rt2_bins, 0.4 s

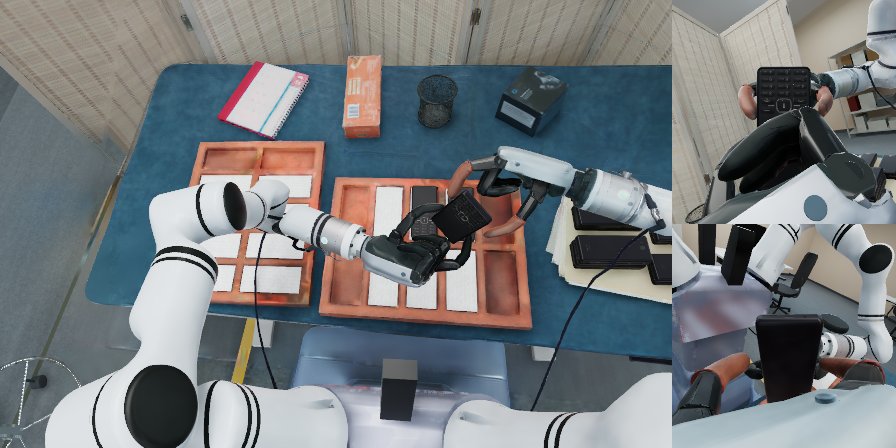R 304 -99 315, -64 74 -20, 69 67 29, 65, tips -6 81 134, -13 139 147, -18 83 83, -33 84 73, -48 86 62. L 297 -74 288, 61 -75 26, -68 -67 -30, 54, tips 11 86 127, 27 131 147, 33 80 94, 46 78 77, 62 74 66. Camera 3 2 889, 43 15 -89, 9 -99 -12

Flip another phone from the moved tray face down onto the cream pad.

0 127 130 128 130 128 128 107 128 128 128 128 128 128 128 128 128 128 128 128 128 128 128 129 127 127 128 128 128 170 128 128 128 128 128 128 128 128 128 128 128 128 128 128 128
